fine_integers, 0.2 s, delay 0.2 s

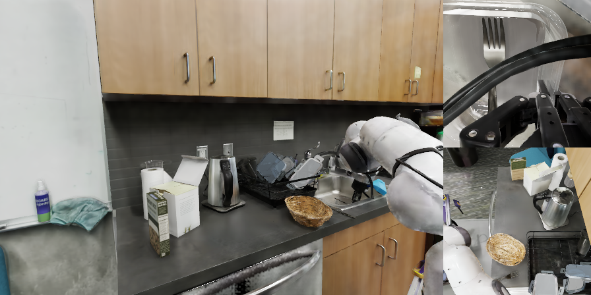R 384 -700 43, 24 -3 -97, -24 97 -8, 7. Camera 24 541 523, 74 -66 -12, -67 -75 -3
38432,-70024,4274,-3648,28854,-805,743

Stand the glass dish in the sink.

39441,-70722,3841,-3772,28573,-1210,25
